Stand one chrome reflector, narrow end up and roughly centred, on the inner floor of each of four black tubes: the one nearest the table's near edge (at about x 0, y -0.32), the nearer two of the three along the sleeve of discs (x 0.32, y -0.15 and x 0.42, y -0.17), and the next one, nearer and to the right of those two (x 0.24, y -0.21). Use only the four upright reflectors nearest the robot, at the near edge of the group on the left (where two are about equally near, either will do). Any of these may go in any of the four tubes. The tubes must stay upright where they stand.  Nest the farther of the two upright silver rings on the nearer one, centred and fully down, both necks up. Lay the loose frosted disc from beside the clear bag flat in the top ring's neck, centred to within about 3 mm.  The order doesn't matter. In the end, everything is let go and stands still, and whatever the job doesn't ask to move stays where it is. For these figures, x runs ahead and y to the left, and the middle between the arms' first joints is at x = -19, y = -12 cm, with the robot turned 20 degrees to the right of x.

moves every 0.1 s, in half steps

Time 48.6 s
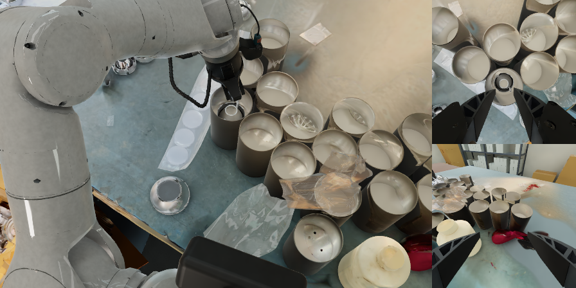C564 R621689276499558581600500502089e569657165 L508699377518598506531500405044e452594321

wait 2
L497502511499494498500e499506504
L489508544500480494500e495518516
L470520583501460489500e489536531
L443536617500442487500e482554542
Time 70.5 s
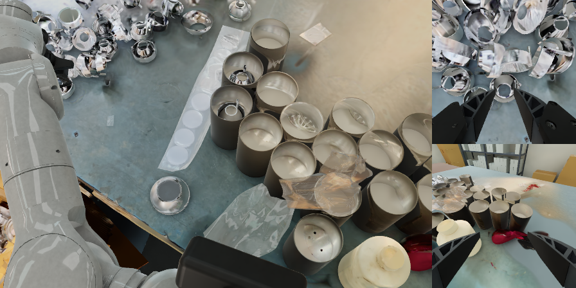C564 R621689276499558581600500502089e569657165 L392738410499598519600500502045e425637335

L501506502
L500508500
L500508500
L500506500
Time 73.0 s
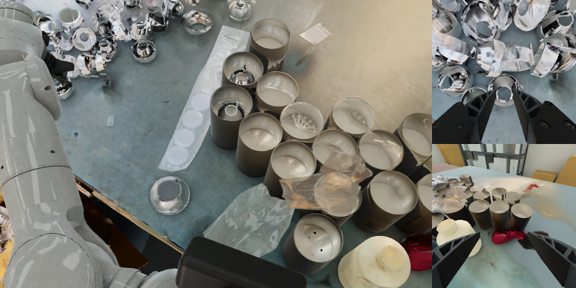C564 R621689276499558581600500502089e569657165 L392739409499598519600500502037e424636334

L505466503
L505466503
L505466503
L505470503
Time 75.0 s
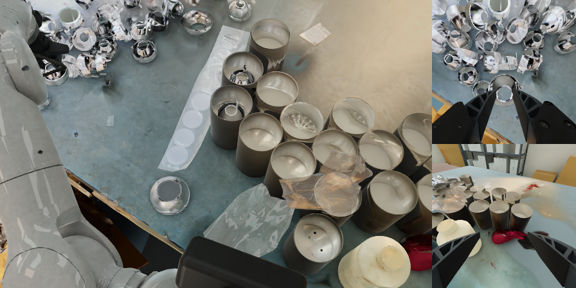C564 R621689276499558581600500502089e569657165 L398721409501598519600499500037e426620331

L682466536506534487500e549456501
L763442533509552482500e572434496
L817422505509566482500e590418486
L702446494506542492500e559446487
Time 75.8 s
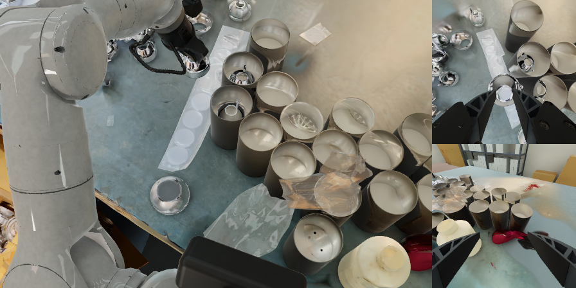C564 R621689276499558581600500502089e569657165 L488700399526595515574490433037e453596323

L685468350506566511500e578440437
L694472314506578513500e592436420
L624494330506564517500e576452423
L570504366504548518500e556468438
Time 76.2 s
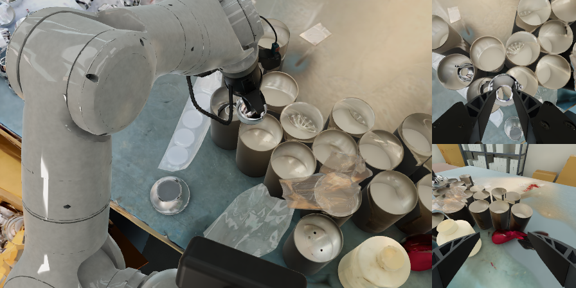C564 R621689276499558581600500502089e569657165 L519698365521598506536498407037e467586310

L533506420502528512500e533482460
L513502469501510504500e513492483
L504500494
hold
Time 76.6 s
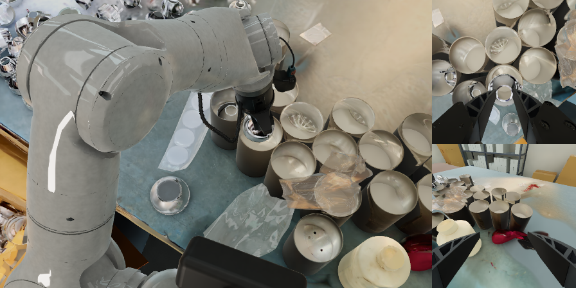C564 R621689276499558581600500502089e569657165 L522698358518598505529500404037e471585306

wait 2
L503510501
L504522501
L501532497
L501534497
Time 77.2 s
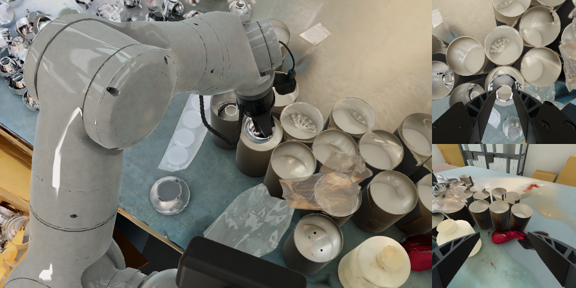C564 R621689276499558581600500502089e569657165 L522702359519598506528500404037e472586308

L501534497
L501534497
L500532500
L500528500
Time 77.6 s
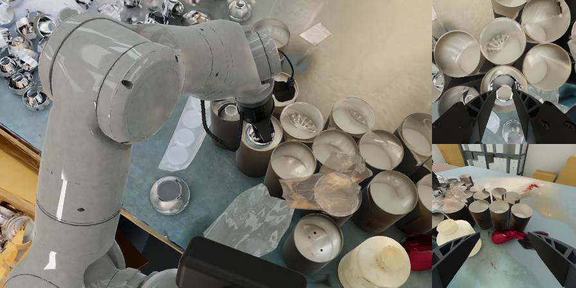C564 R621689276499558581600500502089e569657165 L523708359518598506528500404037e473589310

L500526500
L500524500
L500522500
L500520500
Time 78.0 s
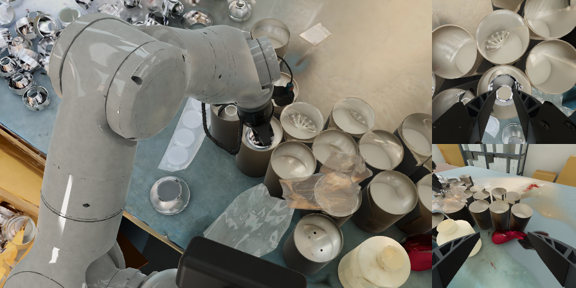C564 R621689276499558581600500502089e569657165 L523712359518598506528500404037e475591312

L500518500
L500518500
L500516500
L500514500
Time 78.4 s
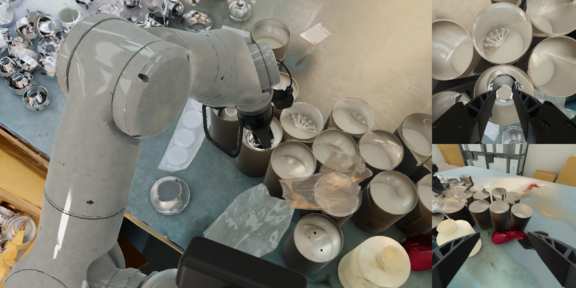C564 R621689276499558581600500502089e569657165 L523715359518598506528500404037e475592314

L500512500
L500512500
L500512500
L500510500
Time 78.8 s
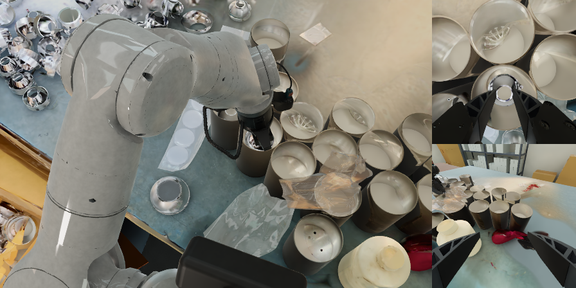C564 R621689276499558581600500502089e569657165 L524717359518598505528500404037e476593314

L500510500
L501508502
L498508501
L498508501
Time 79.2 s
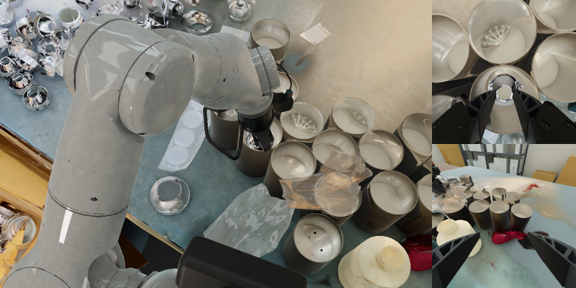C564 R621689276499558581600500502089e569657165 L524718359518598506528500404037e476594315

L500508500
L500508500
L500508500
L500508500
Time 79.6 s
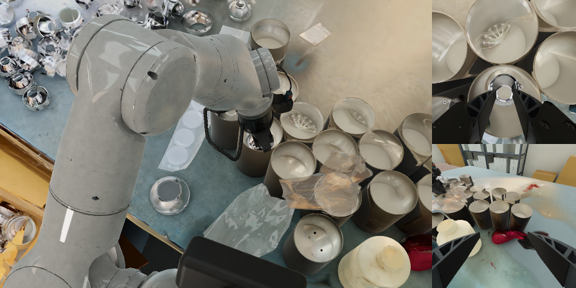C564 R621689276499558581600500502089e569657165 L524719359518598506528500404037e477595315

L500506500
L498506501
L498508501
L500508500
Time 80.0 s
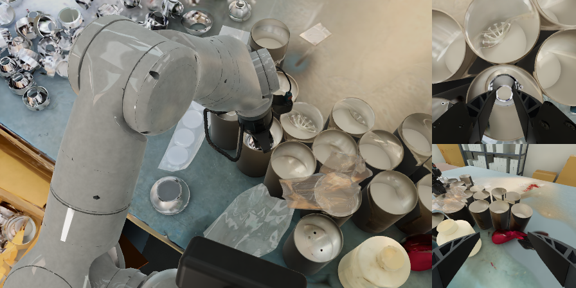C564 R621689276499558581600500502089e569657165 L524720359518598506528500404037e477595316

L500506500
hold
hold
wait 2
L500502500500500500514
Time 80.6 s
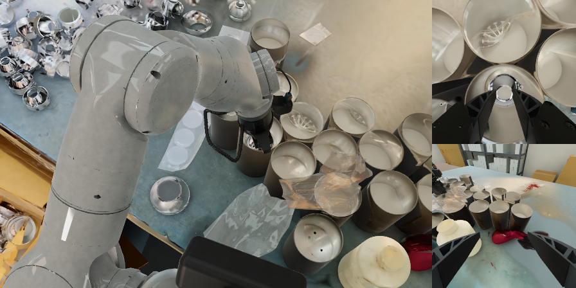C564 R621689276499558581600500502089e569657165 L524720359518598505528500404039e477595316

L500500500500500500507
hold
hold
hold
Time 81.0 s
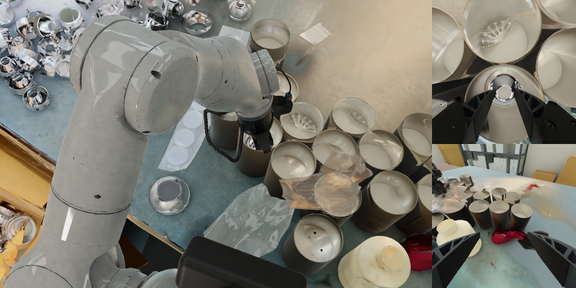C564 R621689276499558581600500502089e569657165 L524721359518598505528500404044e477595316

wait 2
L500488500
L500476500
L500468500
L500468500
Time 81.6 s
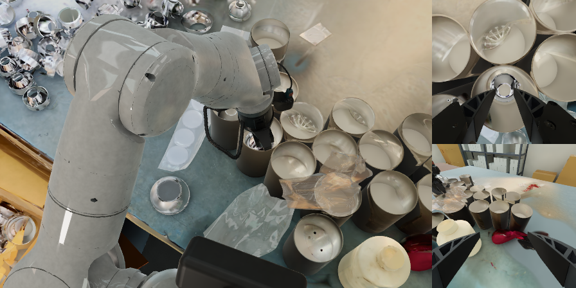C564 R621689276499558581600500502089e569657165 L524716359518598505529500404044e476593314

L500474500
L502474499
L501470497
L502468499
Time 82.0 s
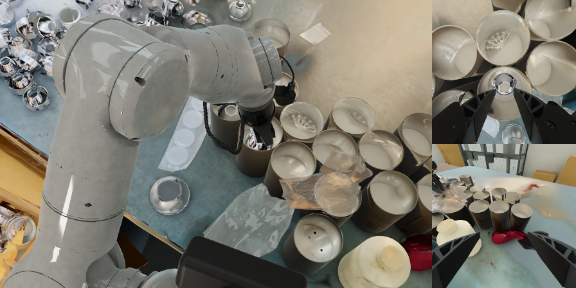C564 R621689276499558581600500502089e569657165 L524711359518598505529500404044e475591312

L500468500
L500474500
L500484500
L501494497
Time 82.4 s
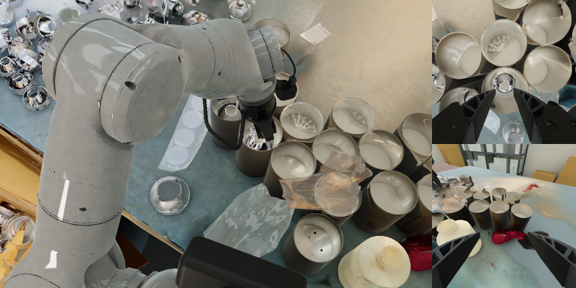C564 R621689276499558581600500502089e569657165 L524707359518598506529500404044e474589310

hold
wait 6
L497498511499496498500e494502506
L490492547500484494500e478510522
L472488595500468485500e455520544
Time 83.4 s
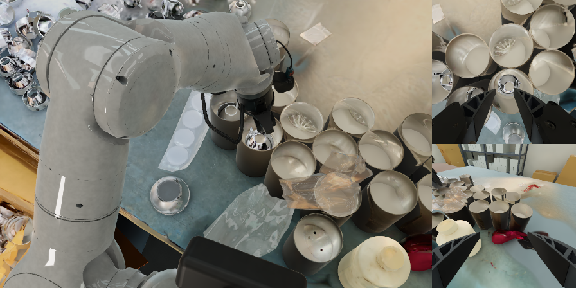C564 R621689276499558581600500502089e569657165 L523705365521597507536499407044e470590313

L439490637500452481500e432534562
L390500668498438482500e411550571
L335520679494428483500e397566573
L270546675494418487500e385582566
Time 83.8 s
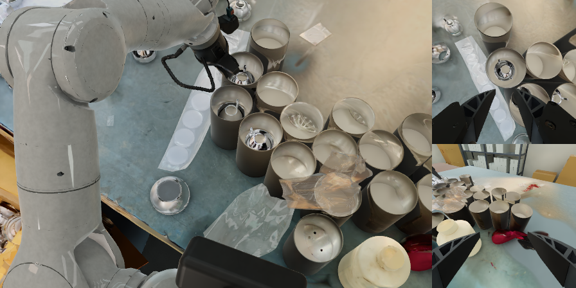C564 R621689276499558581600500502089e569657165 L497705399528594517572491432044e453600325

L209572646492412494500e376592552
L309556574493448498500e425560528
L287564543492448502500e426562518
L211578528492432507500e404578510
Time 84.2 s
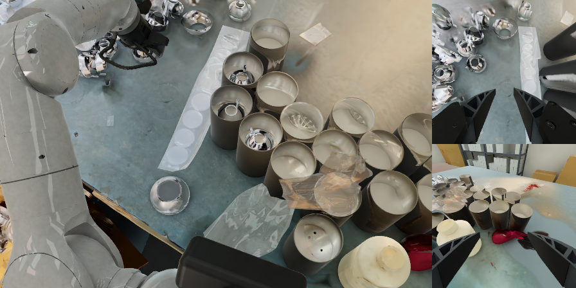C564 R621689276499558581600500502089e569657165 L450716416519595524595488471044e435613332

L270566509492450509500e427558502
L288562474490456507500e435556494
L246558455491446511500e424562487
L303552454491460511500e443546487
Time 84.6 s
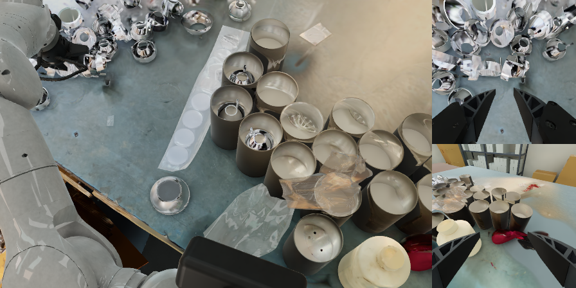C564 R621689276499558581600500502089e569657165 L402729411504597522600494507044e419625330

L349538448492470509500e455536485
L350528445495470510500e457534482
L366526442495474510500e463526483
L448510475497490505500e486512494
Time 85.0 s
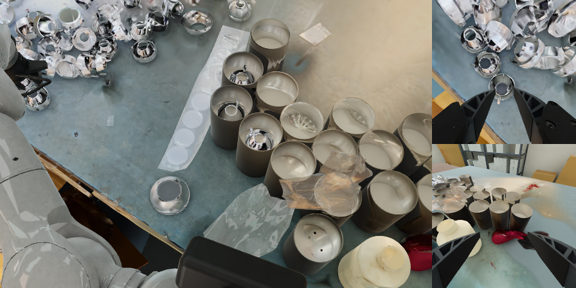C564 R621689276499558581600500502089e569657165 L378733402496598519597500524044e412631328

L488502495
hold
L496502499
L496502499
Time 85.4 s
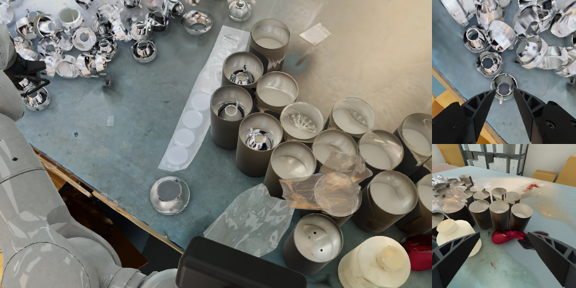C564 R621689276499558581600500502089e569657165 L377733402495598519597500525044e412631327

hold
hold
hold
L500506500
L500512500
